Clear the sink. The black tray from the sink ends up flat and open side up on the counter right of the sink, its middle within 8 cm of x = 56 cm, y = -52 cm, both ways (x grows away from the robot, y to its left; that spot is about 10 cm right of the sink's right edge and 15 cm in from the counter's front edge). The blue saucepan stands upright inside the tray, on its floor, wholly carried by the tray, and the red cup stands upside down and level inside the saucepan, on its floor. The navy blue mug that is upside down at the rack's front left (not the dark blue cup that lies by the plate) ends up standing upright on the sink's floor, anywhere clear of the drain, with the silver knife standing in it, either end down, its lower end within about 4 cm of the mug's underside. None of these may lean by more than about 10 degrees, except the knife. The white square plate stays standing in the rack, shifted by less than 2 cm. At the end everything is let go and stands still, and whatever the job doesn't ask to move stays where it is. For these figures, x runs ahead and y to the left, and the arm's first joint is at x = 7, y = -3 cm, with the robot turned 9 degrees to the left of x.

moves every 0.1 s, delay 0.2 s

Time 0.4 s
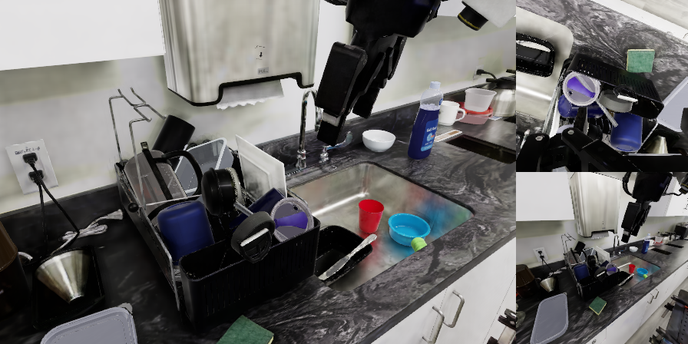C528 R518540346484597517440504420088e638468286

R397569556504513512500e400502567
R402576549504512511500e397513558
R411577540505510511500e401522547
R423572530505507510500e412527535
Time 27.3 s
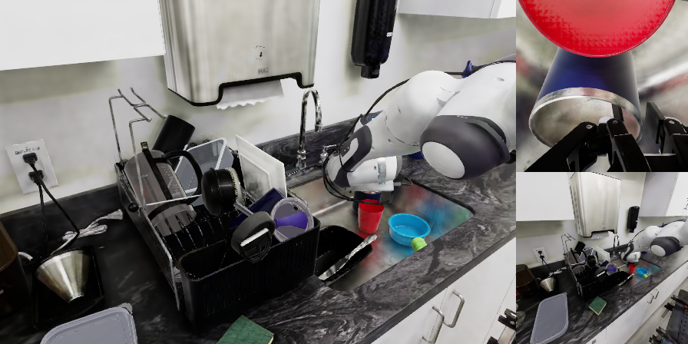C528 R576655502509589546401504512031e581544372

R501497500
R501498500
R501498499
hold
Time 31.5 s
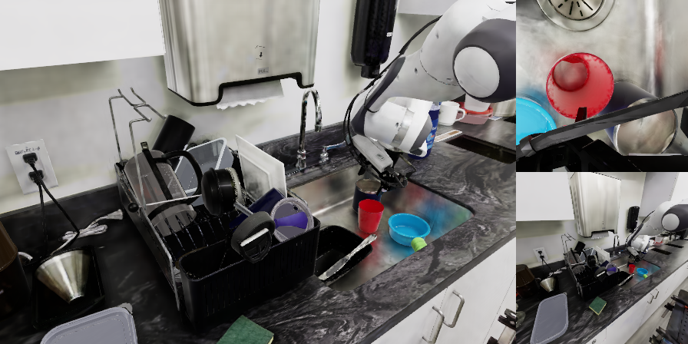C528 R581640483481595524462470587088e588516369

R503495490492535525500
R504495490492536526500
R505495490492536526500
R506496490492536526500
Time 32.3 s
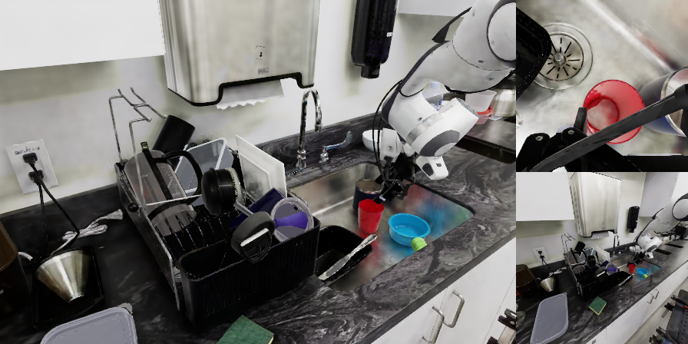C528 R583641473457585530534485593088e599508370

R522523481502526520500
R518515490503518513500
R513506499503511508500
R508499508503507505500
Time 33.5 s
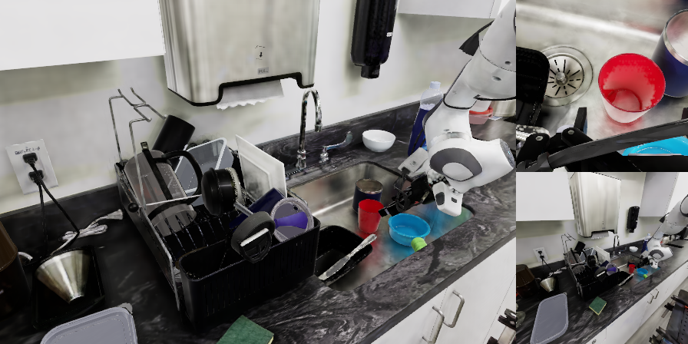C528 R589648465448572546567501575088e608507372

R498504501
R499504500
R500504500
R501504500
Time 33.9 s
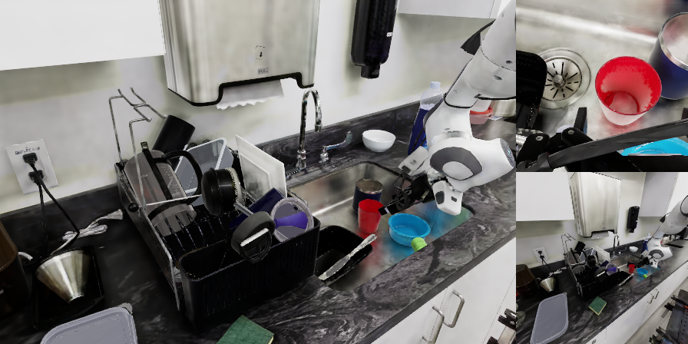C528 R589647466448572546567501574088e609507372

R501503500
R501502500
hold
hold
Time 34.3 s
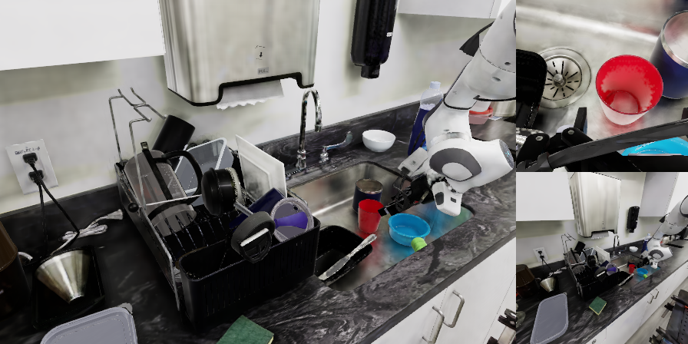C528 R589648466448572546567501574088e609507372

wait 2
R496507504
R491514508
R486522513
R484526515
R485526515
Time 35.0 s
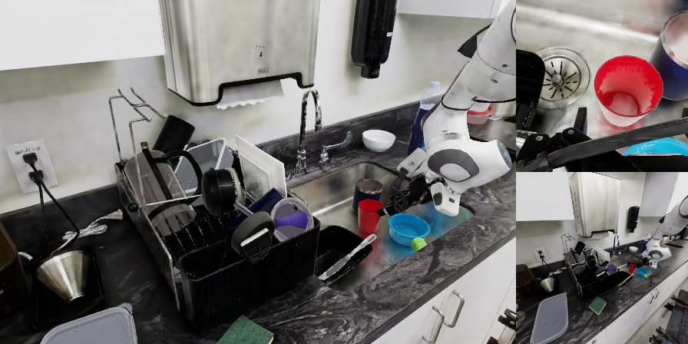C528 R588650467448572546566500575088e608509373

R487523514
R489518513
R491514512
R492511511
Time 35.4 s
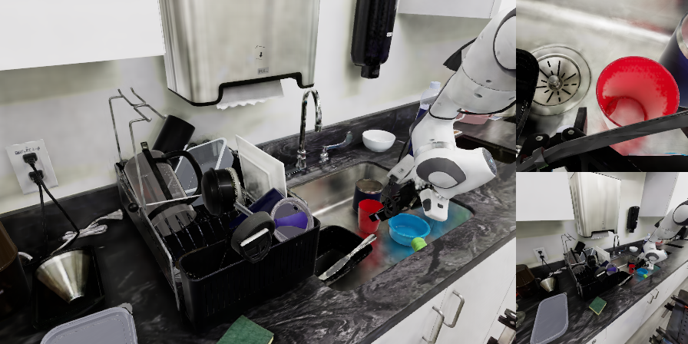C528 R584656470448572545565500576088e606516376

R493509509
R495507507
R495506506
R494507506
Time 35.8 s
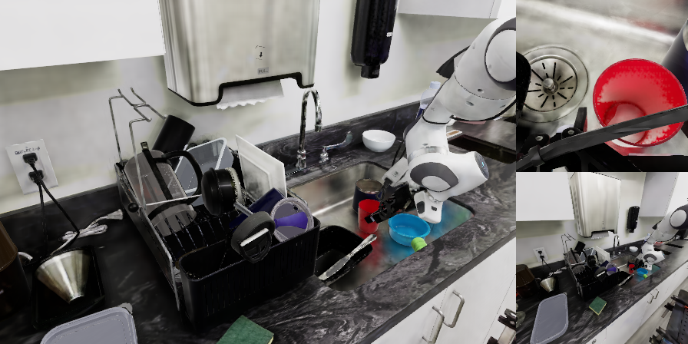C528 R582660472448572545565499576088e605520377

R494507506
R494506504
R496504503
R497502502
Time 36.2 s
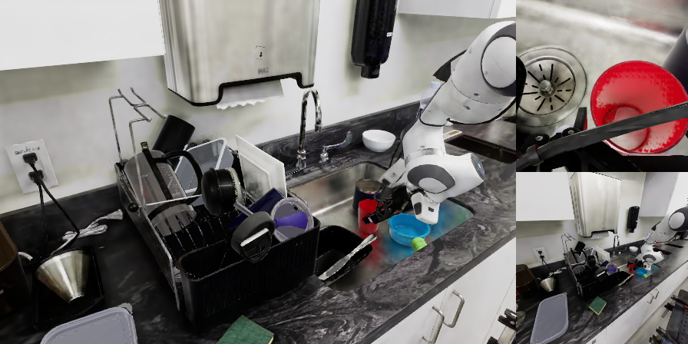C528 R581661474448572546565499576088e604522378

R498501502
R498500501
R498500501
R498500500500502501460
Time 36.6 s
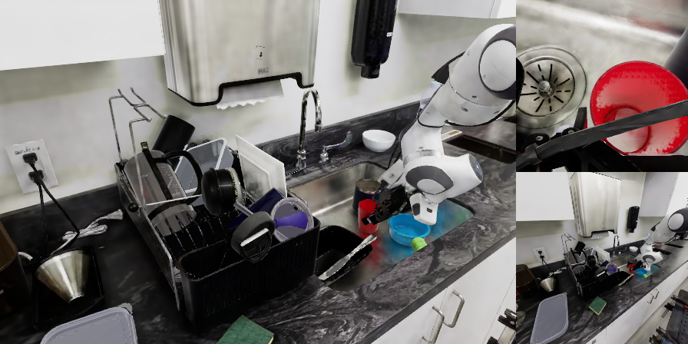C528 R581662474448572546566499576088e604523378

R499500500500501500460
R499500500500500500460
R500500500500500500460
R500501499500500500460
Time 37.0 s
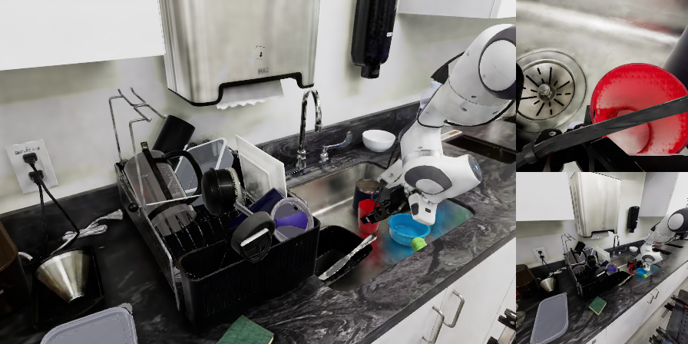C528 R580662474448572546567500574073e604523378

R500501499500500500460
R500500499500500500460
R500500499
R500500499
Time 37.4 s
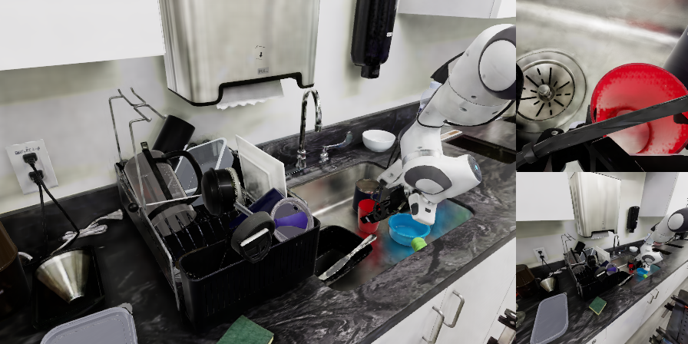C528 R580662474448572546567500574072e604522378

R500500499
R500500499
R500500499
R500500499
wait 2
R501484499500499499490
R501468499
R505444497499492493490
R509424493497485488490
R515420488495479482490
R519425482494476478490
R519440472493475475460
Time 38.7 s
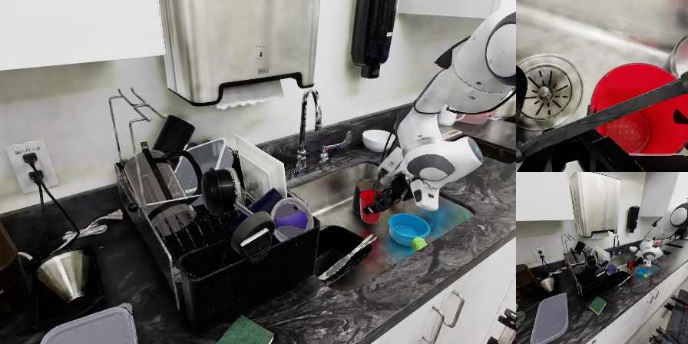C528 R582651477450576542560495580071e603516375

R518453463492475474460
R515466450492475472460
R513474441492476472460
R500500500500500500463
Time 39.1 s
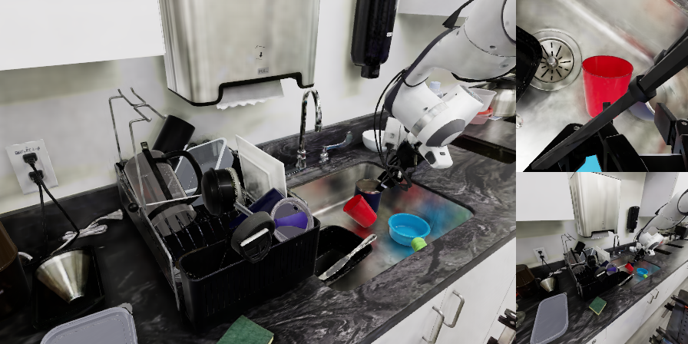C528 R587633475464589529535484592041e599503367

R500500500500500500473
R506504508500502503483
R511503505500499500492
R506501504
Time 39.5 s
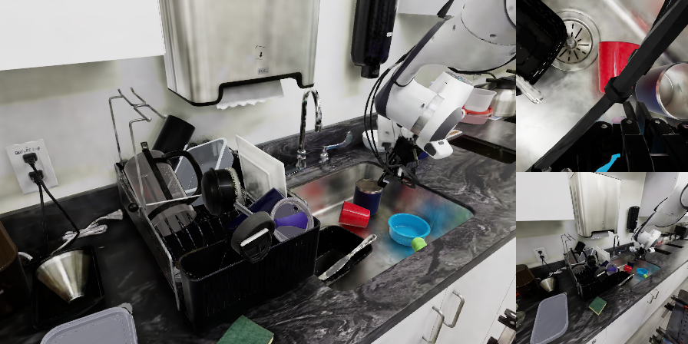C528 R585630469472593525525482595004e595498362

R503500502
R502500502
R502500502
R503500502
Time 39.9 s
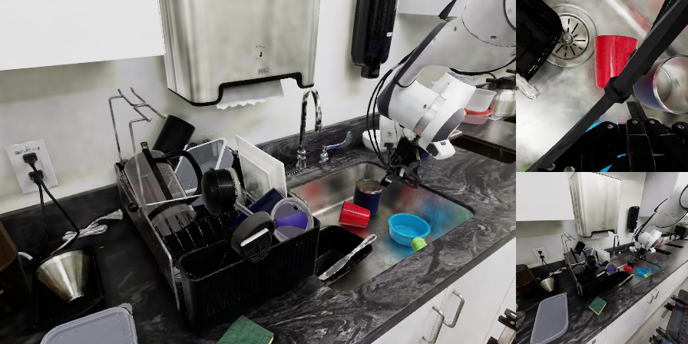C528 R587630470472593525525482595000e596499363

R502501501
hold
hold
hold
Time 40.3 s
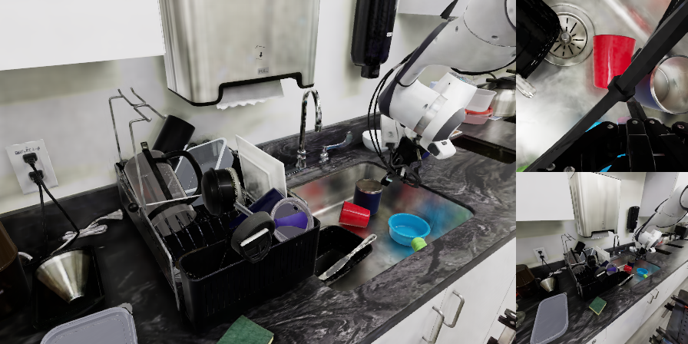C528 R588630471471592525524482595000e597499363

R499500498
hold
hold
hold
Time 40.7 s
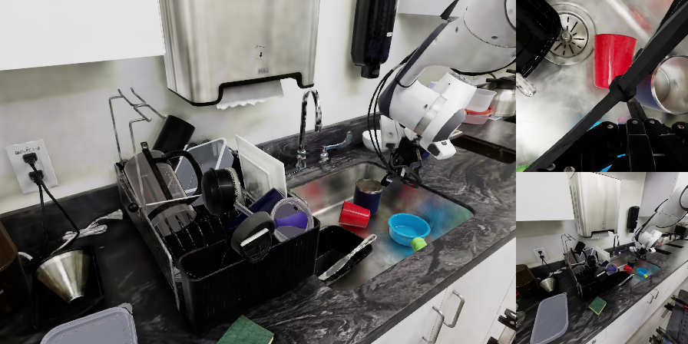C528 R588630471471593525523482596000e597499363

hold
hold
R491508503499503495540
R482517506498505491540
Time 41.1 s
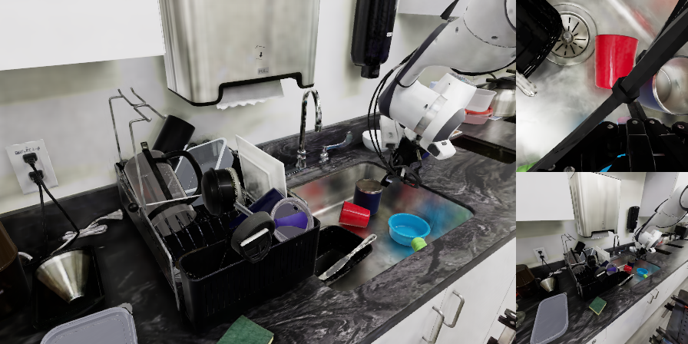C528 R588630470471593524523482596000e596499363

R472526510498507487540
R466534513499508485540
R465538516500509483540
R469537519502508485540
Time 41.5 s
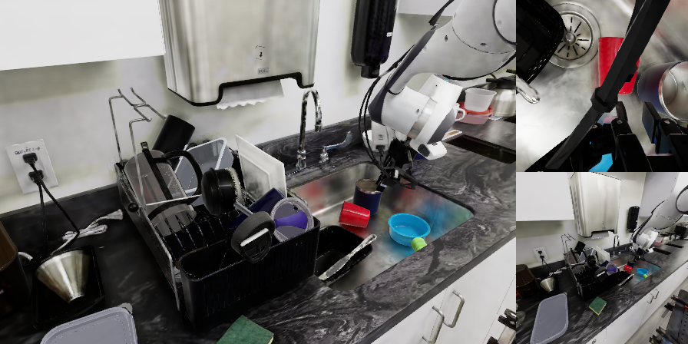C528 R583634470477595521524484596026e592503364

R474532520503507487540
R480526520504506490539
R485519519504505491529
R488513517504504493520
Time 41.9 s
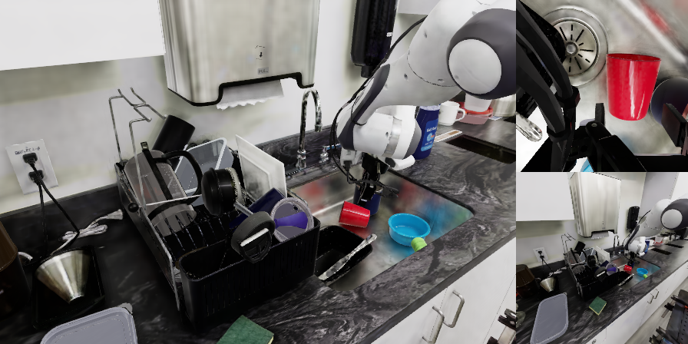C528 R572644472490597520528483595063e580514363

R492507514503503495512
R492505511503502496500
R492504509502502497500
R491504508502502497500
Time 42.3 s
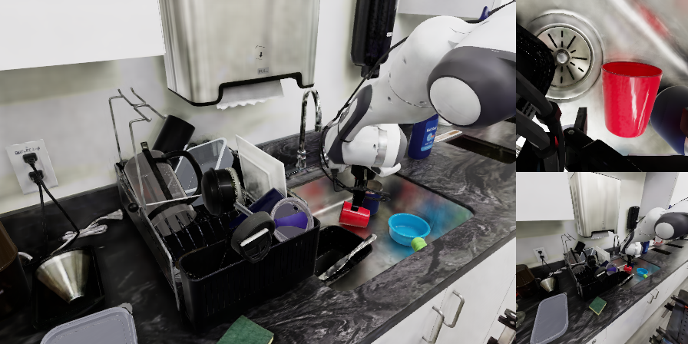C528 R569649475497597522529480594087e575522364

R490504507502502497500
R489504506502502497500
R489505505502502497500
R491503505501502498500
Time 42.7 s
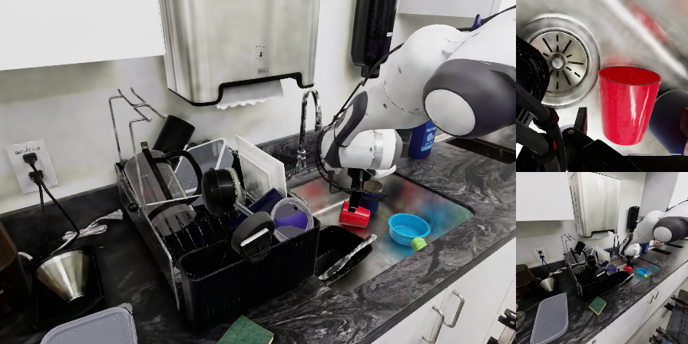C528 R567651476498597523529479593087e574525364

R494501504
R496499504
R497497504
R497497503
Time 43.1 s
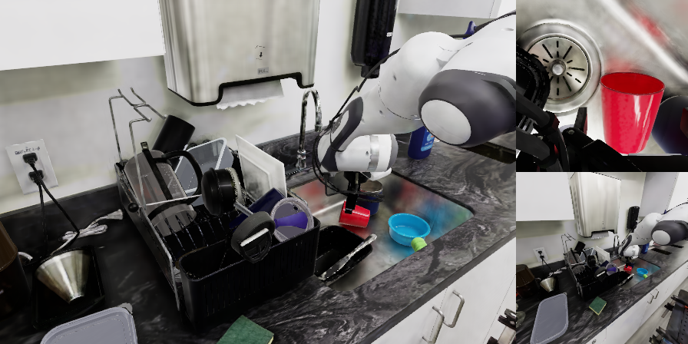C528 R566653477499597523530479593087e573527364

R496497502
R497498501
R497499500
hold
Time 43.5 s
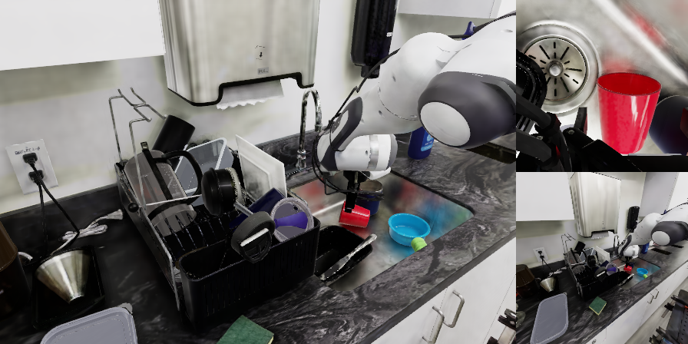C528 R565652478500597523530478593087e573527364

hold
hold
hold
hold
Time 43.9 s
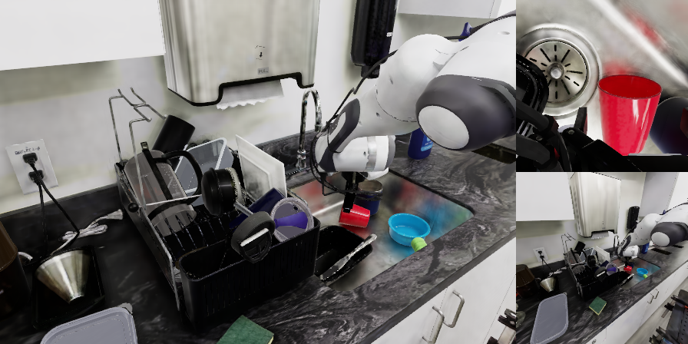C528 R565652477501597524531477592087e572528363

hold
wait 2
R499504502504503496500
R499509503508506493500
R500519506509507491500
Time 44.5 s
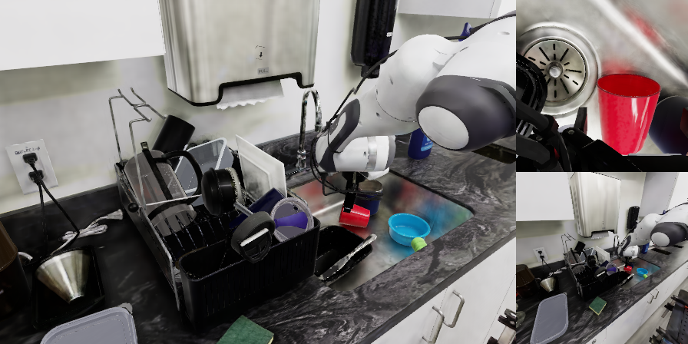C528 R565652478501597524531477592087e572528363

R500526508509505491500
R501524509507503493500
R503522513506501496500
R505518515504501498500
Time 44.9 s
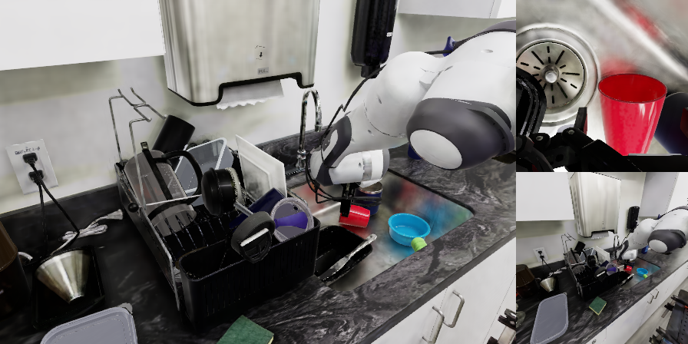C528 R564657477509596528535471589087e568533361

R504514515503500499500
R503512514
R502511512
R502507510
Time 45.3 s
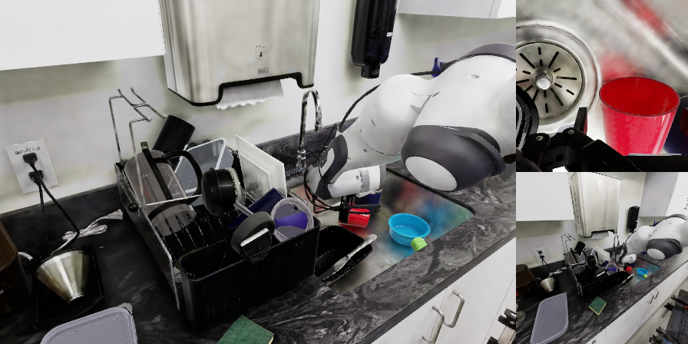C528 R565662479512595530535467588087e567540361

R501507509
R501508508
R501509508
R501509508
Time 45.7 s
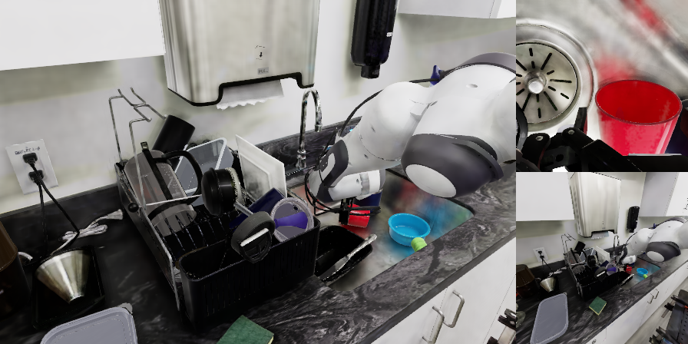C528 R566665481513594531534467588087e568543362

R500506507
R499504506
R499502505
R499501504
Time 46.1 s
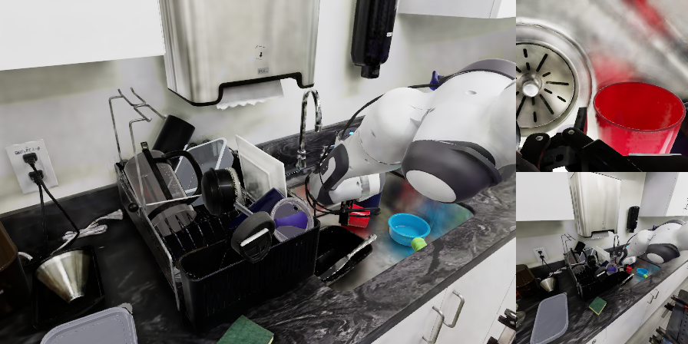C528 R566667481513594531534466588087e569545363

R500501504
R500501503
R500501503501500501460
R499501502501500501460
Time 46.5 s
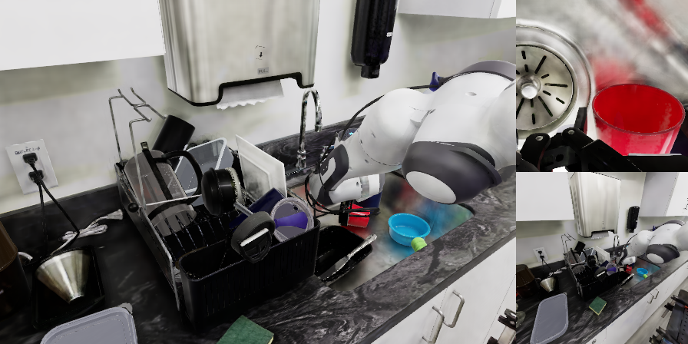C528 R566667482513594531534466588087e569546363

R499501501501500501460
R499500501501500501460
R499501500501500500460
R499501499500500500460
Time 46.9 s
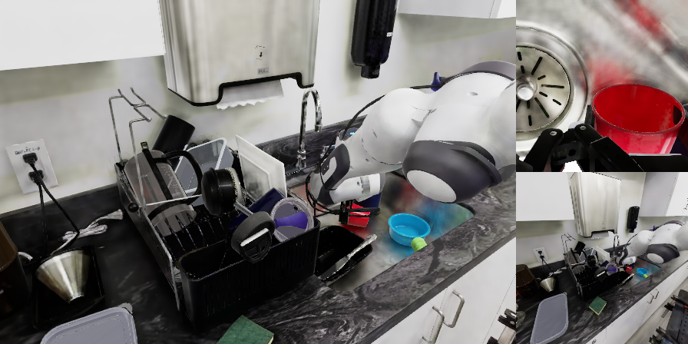C528 R566667483512594532534466587073e570546363

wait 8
R500485497
R501469496
R504448481496497499490
R509429466493495498490
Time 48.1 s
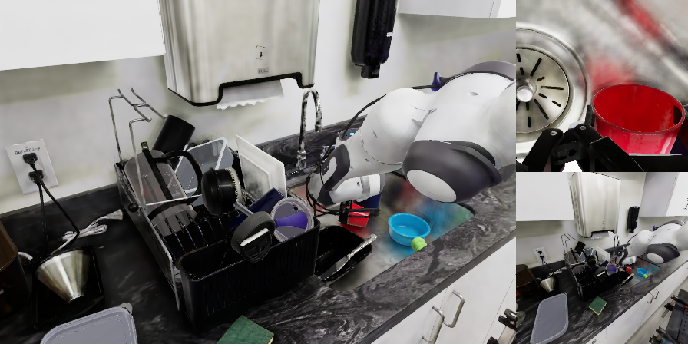C528 R566667483512594532534466587073e569545363

R515426441488490497490
R520431418483487496490
R524440401481485496490
R527447392480483496490
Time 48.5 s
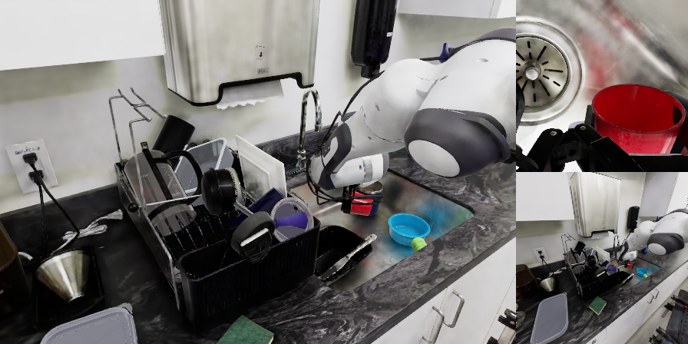C528 R567653479512594530530467590073e568532360

R527452388481480497490
R527455387482477499490
R527458387484474501490
R526460388485472503490
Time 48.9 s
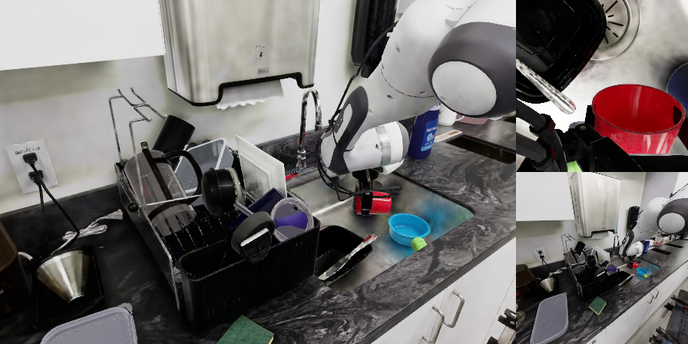C528 R572640456514597518513480597073e568509349

R525462389488469506490
R523465390490466508490
R522467390491465509490
R521469390491465510490
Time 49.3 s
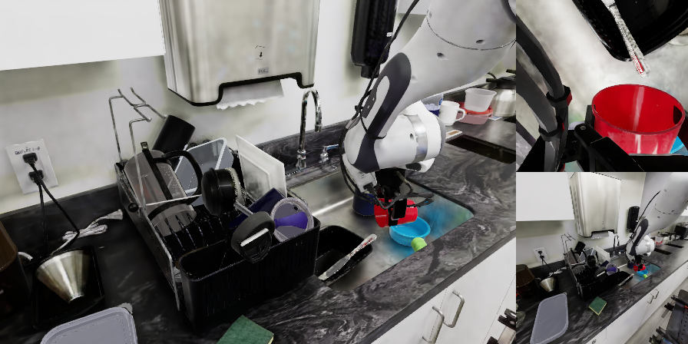C528 R578632430512599509486493599073e577490338

R516481403492470510490
R511494416492474511490
R507509441494483509490
R506519463497489506490
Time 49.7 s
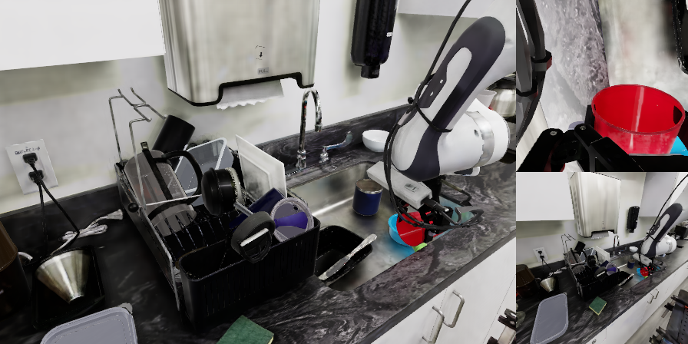C528 R584626404507600504456499590073e593475328

R506516481498495504490
R508511491499497501490
R510506496
R509503497
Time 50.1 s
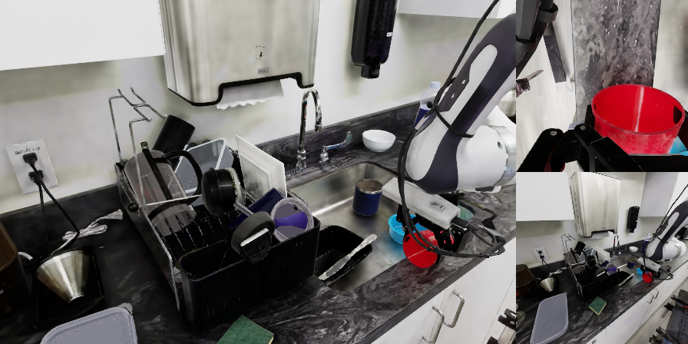C528 R583629393500600500446500584073e598472326

R508502498
R508501498
R508501498500500501514
R506501497500500501512
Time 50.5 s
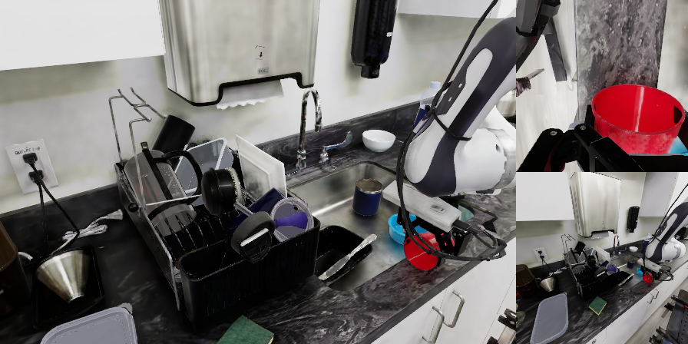C528 R584630393501600500446500584073e597472327

R504501497500500501512
R501500498500500500505
hold
R498499499
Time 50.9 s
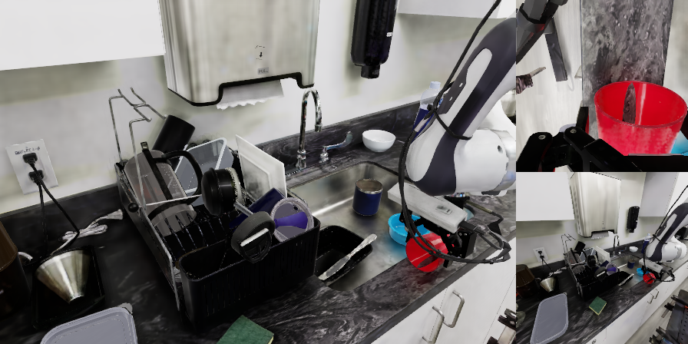C528 R586630392500600500446500584085e598472327

R498499499
R498499499
R498499499
R498499499
R498499499
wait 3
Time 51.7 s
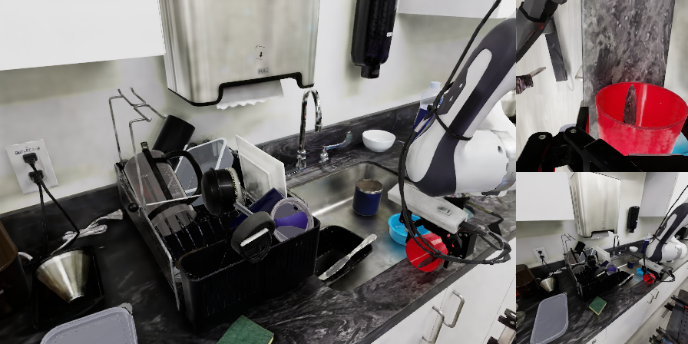C528 R586630392500600500445500584085e598472327

hold
hold
R501486500
R501473500
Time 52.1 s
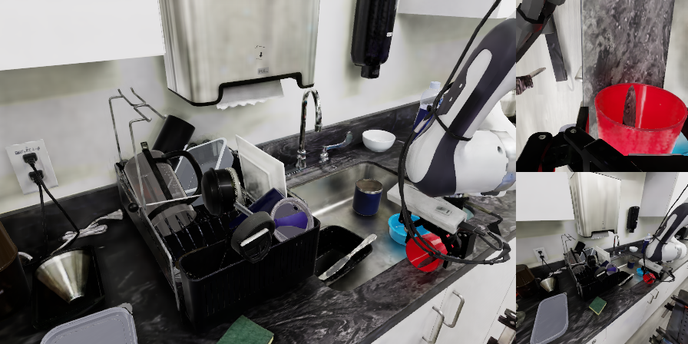C528 R586630392500600500445500584085e598472327

R501457503496502500500
R500446503492504501500
R506450515483510500460
R512457529477516498460
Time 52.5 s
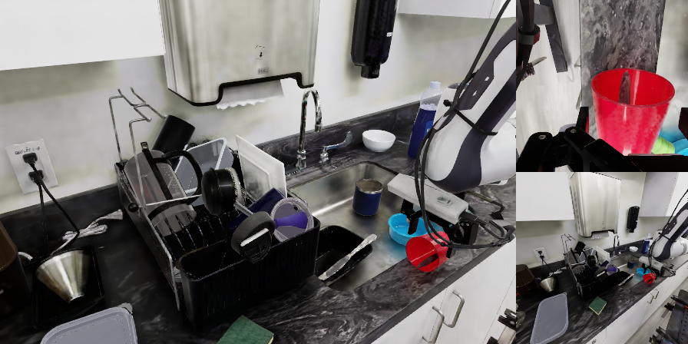C528 R587624394504600501445501584085e603470324

R512473545475521495463
R508489558475522492473
R498516562480525492482
R487540561483528492492
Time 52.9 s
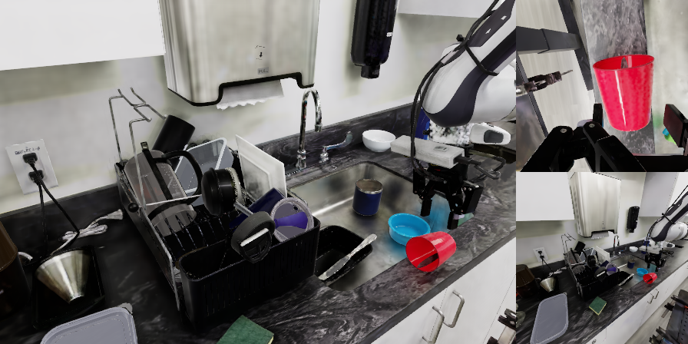C528 R590610399500598480462519591057e610469324

R478559557487530494500
R472568554489533496500
R468568554490535498500
R465565554491536500500
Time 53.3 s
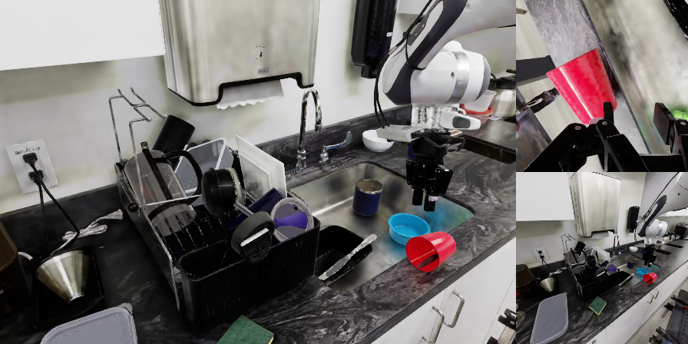C528 R589615416495595468493532594044e588482339

R463563554492537501500
R461561554492537502500
R460562553492537503500
R460562552492537504500
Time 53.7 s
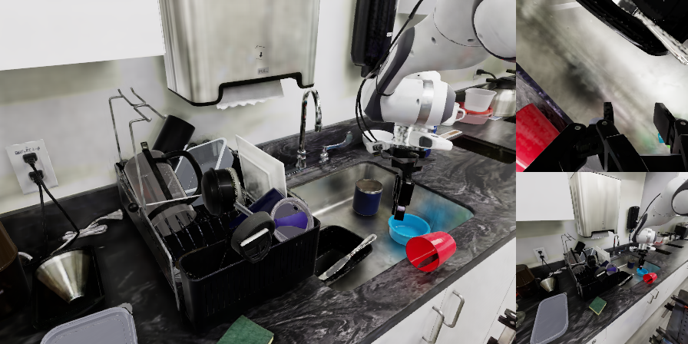C528 R581632430486593467530536588044e580500354

R463558545493533504500
R466553539494529505500
R471542529495521505500
R474533521496515505500
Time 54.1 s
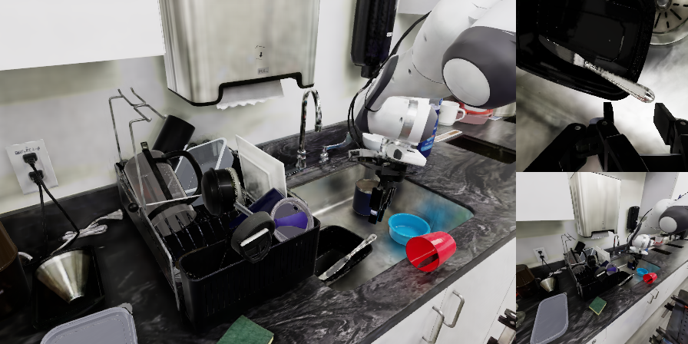C528 R574646444474592471560539570044e580515364

R479523514497509505500
R482517508497505505500
R484513504498502506500
R485512501498501506500
